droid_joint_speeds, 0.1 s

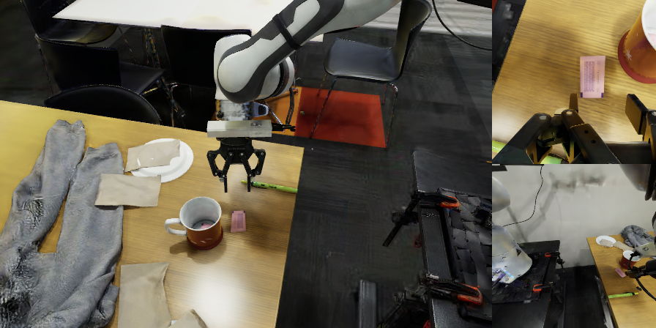R joints -35 54 24 -91 6 126 52, 616 -60 79, -14 48 -87, 96 28 0, 52. Camera 471 423 683, 17 -67 -72, -97 -25 0

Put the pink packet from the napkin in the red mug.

[0.09, 0.15, -0.01, -0.05, -0.01, 0.18, 0.03, 0.47]
